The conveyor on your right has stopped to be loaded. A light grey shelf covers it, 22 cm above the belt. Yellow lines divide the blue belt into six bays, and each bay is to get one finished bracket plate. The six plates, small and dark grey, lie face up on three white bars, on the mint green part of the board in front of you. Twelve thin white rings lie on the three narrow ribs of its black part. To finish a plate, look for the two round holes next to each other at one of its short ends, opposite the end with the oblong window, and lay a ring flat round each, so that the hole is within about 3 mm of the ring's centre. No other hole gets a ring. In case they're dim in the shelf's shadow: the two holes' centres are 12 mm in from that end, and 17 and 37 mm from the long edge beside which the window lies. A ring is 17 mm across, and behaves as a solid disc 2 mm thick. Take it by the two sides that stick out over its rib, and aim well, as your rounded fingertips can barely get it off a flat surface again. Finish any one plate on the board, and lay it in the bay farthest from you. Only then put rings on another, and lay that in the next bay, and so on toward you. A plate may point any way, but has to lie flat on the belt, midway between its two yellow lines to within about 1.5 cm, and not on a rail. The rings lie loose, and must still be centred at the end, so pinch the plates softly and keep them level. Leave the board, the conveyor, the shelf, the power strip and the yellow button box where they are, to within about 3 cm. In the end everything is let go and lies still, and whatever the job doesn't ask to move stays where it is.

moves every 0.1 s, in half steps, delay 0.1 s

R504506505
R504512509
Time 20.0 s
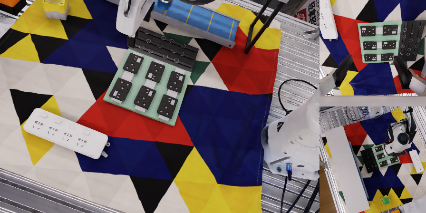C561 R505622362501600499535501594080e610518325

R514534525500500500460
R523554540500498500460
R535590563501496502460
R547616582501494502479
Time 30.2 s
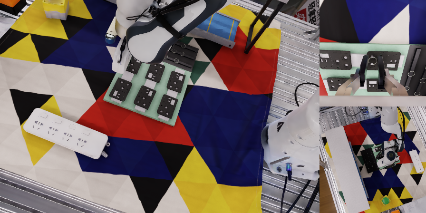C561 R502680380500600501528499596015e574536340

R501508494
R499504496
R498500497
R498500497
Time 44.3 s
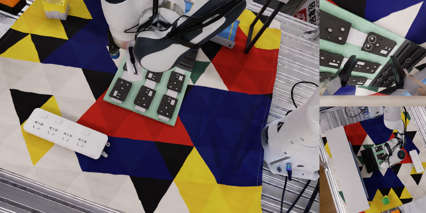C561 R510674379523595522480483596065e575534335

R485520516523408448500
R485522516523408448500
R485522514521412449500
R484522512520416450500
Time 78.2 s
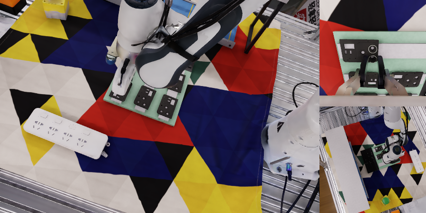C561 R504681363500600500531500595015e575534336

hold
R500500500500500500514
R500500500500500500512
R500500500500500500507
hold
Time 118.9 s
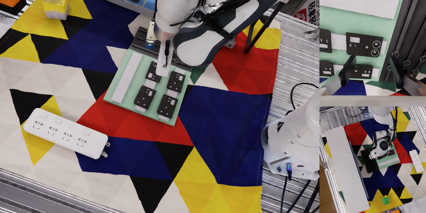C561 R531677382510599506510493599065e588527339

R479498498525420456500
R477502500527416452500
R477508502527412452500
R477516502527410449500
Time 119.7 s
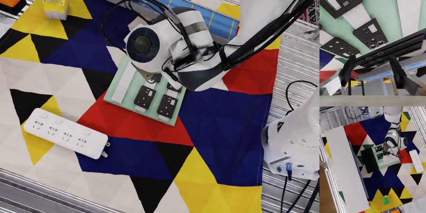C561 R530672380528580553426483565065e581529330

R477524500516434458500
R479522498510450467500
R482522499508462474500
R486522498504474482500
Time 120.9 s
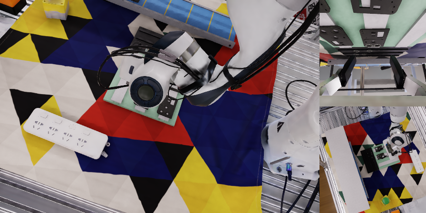C561 R527673379521567572404499529065e576531326

R490512500
R491504502
R496500501
hold
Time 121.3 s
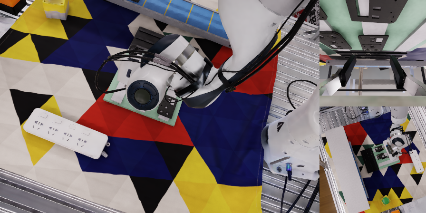C561 R526675379521566572404501528065e574533325

R503496498
R505496496
R505496496
R505496496
R505496496
R505496496
R505496496
R505496496
R506504501
R508512507
R508524507
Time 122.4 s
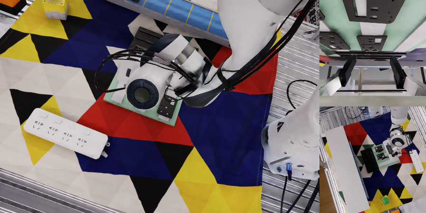C561 R526676379521567571404500528065e573533325

R507534510
R503536508
R500538510
R497534510
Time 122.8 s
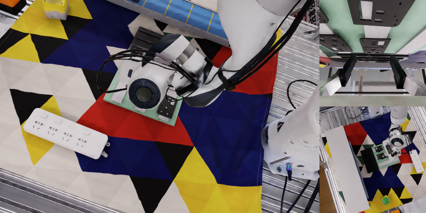C561 R527677379521568570404501528065e573534326

R493528510
R491522512505502504500
R490518513505502504500
R488518511505502504500
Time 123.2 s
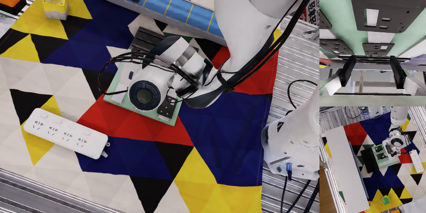C561 R528679379522568570404502528065e572535326

R488520511505502504500
R488522511
R493520510
R493514508
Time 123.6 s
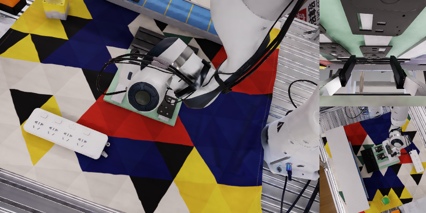C561 R527681379522567571404501529065e570536326

R495508506
R495504506
R496504505
R496504505
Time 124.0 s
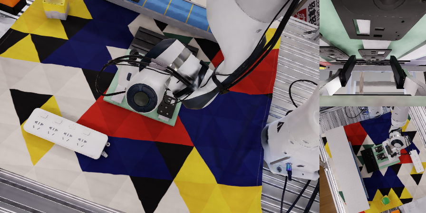C561 R527682380522567571404501529065e569537326

R498504504
R498504504
hold
hold
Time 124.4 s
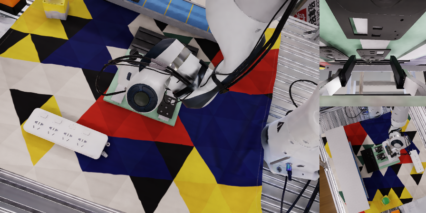C561 R527682380522567571404500529065e569537326

hold
hold
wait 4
R500498497500500500495
R502498499500500500495
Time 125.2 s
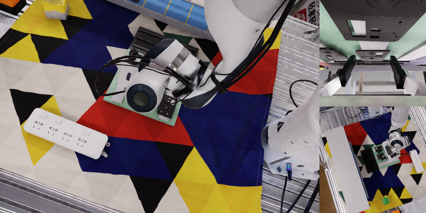C561 R526682380521567571404500529065e569538326

R502498499500500500494
R502498499500500500494
R503498500500500500494
R502498499500500500494
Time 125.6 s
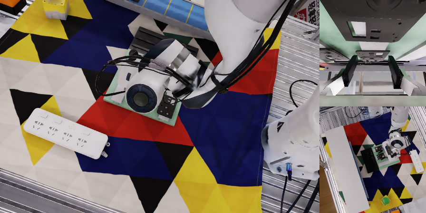C561 R526682380521567571404500529057e569538326

R502498499500500500494
R502498499500500500494
R502498499500500500494
R502498499500500500494
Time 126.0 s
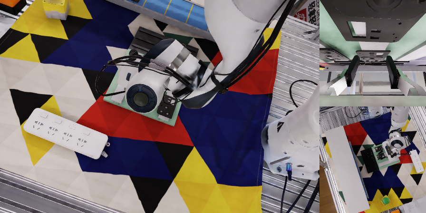C561 R526682380521567571404500529050e569538326

R502498499500500500495
R502498499500500500495
R502498499500500500507
hold
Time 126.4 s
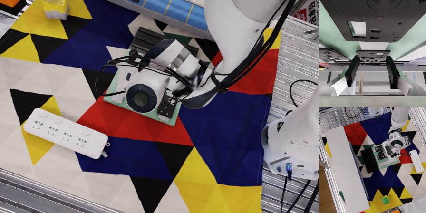C561 R526682380521567571404500529049e569537326

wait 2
R503492500
R503486500
R501466504
R500448510
R502436539
R504432565
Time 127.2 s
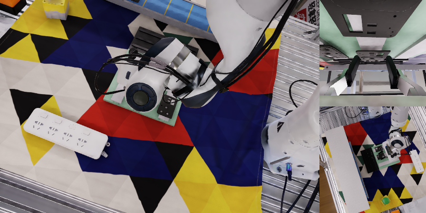C561 R525680381521566572404499529049e570536327

R505440606
R505452639
R501466660
R493478670496500498500
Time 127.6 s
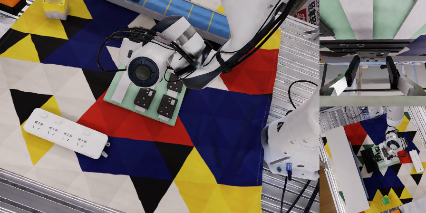C561 R526672395521566572405498530049e574533331

R487484672
R482492674498500497500
R480502676
R481510677501496494500
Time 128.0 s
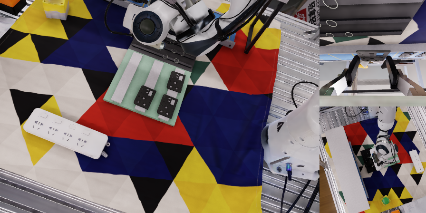C561 R527667419522568570405498532049e576535339

R485520669501496494500
R489524661501494494500
R491530637501494494500
R490532616501494494500
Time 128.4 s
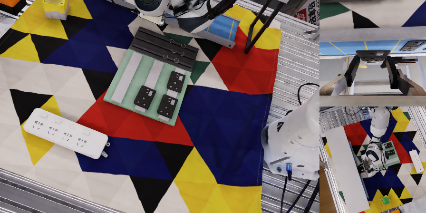C561 R528668442523568570406498533049e573540348

R487536585501494494500
R484538562501494494500
R483536540501494494500
R483534528499494496500
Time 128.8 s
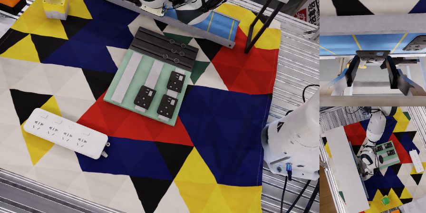C561 R529672453524567570406498533049e570546354

R483526520500494497500
R484522519500494497500
R486514518
R487508520
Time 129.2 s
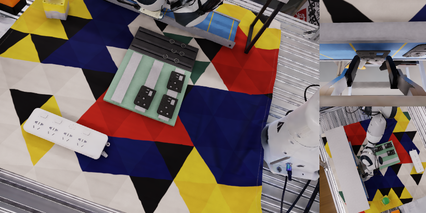C561 R529676454524568570405500533049e568549356

R487506520
R489504518
R489504518
R489504518
R489504516
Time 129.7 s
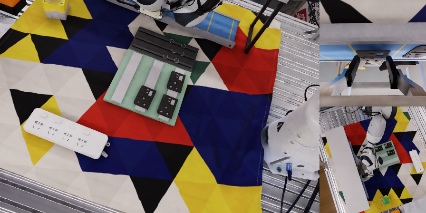C561 R528676455523568570405499532049e567550356

R491504512
R494502505
R496500498
R499498496
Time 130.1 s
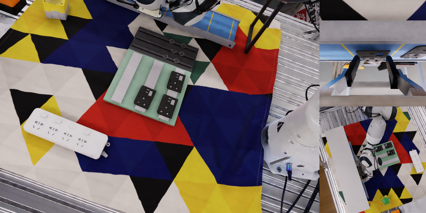C561 R527677457523567571405500531049e566552357

R501496494
R502496496
R505498496
R506498498
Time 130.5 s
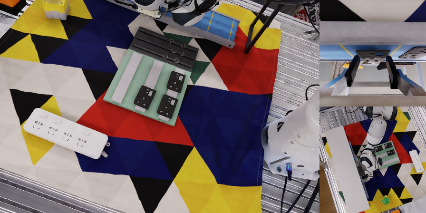C561 R526677457522567571405500530049e566552356

R505498496
R505498496
R504498495
R504500495
R504500495498502501522
R504498495498502501522
R502498496500502500513
R502498496
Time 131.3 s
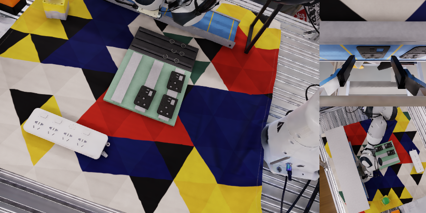C561 R527677457523567571405500531070e566552356

R502498496
R500498497
R500496497
R499486496
R499476496
R497456480500500500495
R498440464500500500495
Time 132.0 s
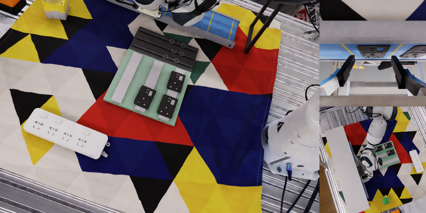C561 R527676456523567571405500531069e566551355

R499442438500500500494
R500448417498502501494
R508466404495514506494
R514478402491526514494
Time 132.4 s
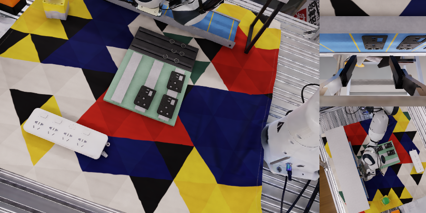C561 R526669449523567571405500531061e570545351

R523488408487544525494
R529494415484560535494
R533496425483574543494
R537498432482580546494
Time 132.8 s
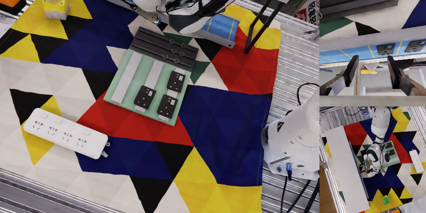C561 R529668434529575559414493551053e574538347

R537498439482584549494
R541498444482586549494
R540498447480588550494
R539498448480590550494
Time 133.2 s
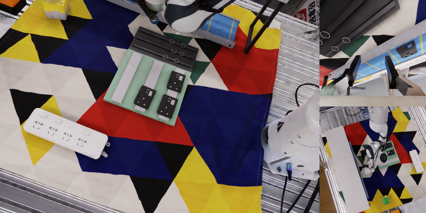C561 R534669424531588536446486583045e580534346

R539496448481588552494
R539496448481588552494
R541498444483584548494
R543500440484582545494
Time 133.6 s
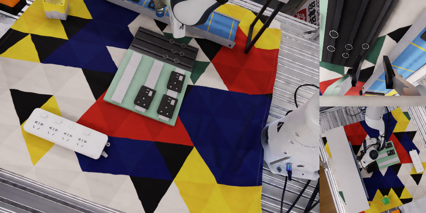C561 R540670415520597512489490599036e588530347

R543508440488568537494
R539514443492556529494
R529524458497538520500
R518532474500524513500
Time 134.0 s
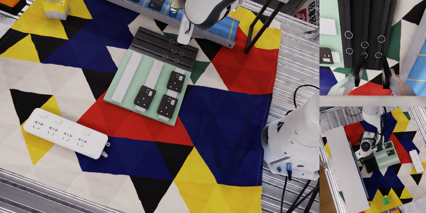C561 R547673406504600499522500598029e594526346

R504526492503514508500
R495522504504510505500
R488514514502506503500
R486512518502506503500
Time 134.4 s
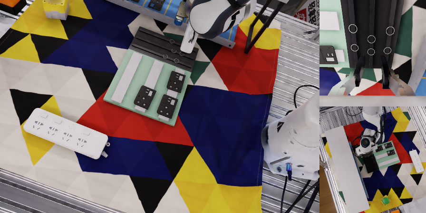C561 R550676401501600499528501596028e595526346

R486510518502506503500
R487510520504506502500
R487510520504506502500
R487510520504504502500
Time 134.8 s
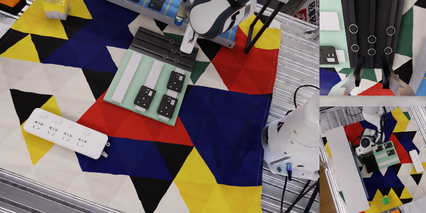C561 R550676401501600499528501596028e595526346

R489510518
R491510514
R491508512
R495504506
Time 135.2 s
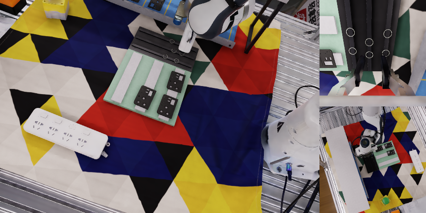C561 R549677403500600500530500595028e594527348

R497500502
hold
R502496499
R503496498
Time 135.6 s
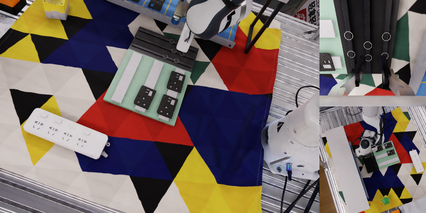C561 R548678404500600500530500595028e593528349

R503496498
R503496498
R503496498
R503496498
R503496498
R503496498
R498496504
R494498509
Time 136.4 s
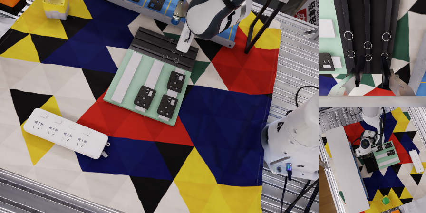C561 R548678404500600500530500595028e593528349

R482500526
R470502540
R461510552
R459522559
R466534548
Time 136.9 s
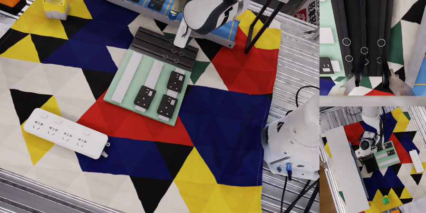C561 R545676408499600501530499595028e593528349

R475544537
R484544522
R490540513
R492530509
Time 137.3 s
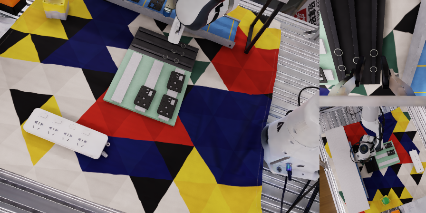C561 R542680412500600501530499595028e589532353

R490520507
R490514507
R492512506
R493512508
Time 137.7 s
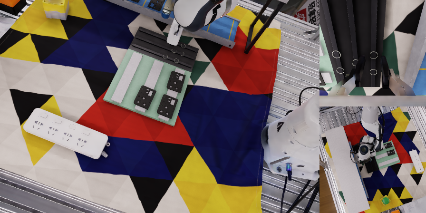C561 R542681413501600501530499595028e588533354

R493514508
R495516506
R494516505
R497512502
R496508501
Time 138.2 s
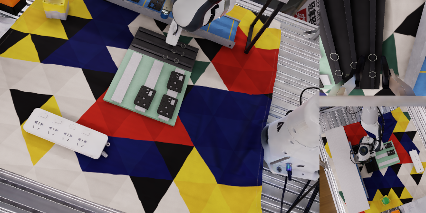C561 R541683413501600500530499595028e587534355

hold
hold
hold
R500500500500500503484
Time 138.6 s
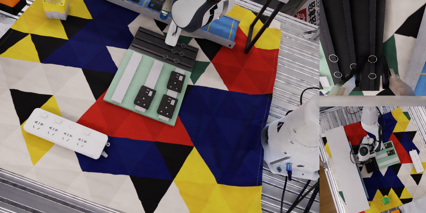C561 R541684413501600500530499595028e586535356

R500500500498500501484
R500500500498500501491
hold
hold
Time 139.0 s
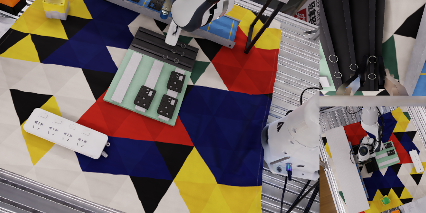C561 R541684414500600500530500595015e586535356

hold
R500492497500500500507
R500486497
R502478499500500500505
R502470499
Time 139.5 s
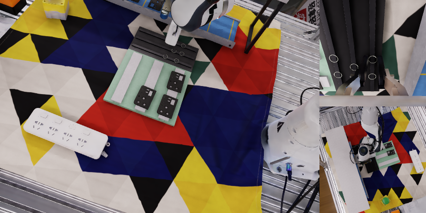C561 R541684414500600500530500595015e586534356

R496458485
R493450470
R481448434
R468452401
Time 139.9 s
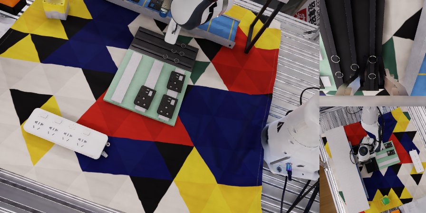C561 R539682413499600500530500596015e587534355

R458460361
R452468333
R450476322
R450478325
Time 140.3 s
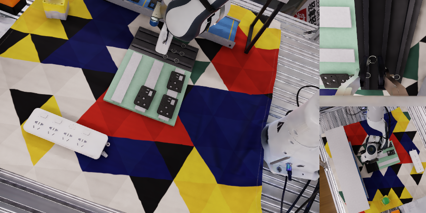C561 R530679396499600498529502596015e586531348

R452482331
R454482337
R457482347506502498500
R460482357506502498500
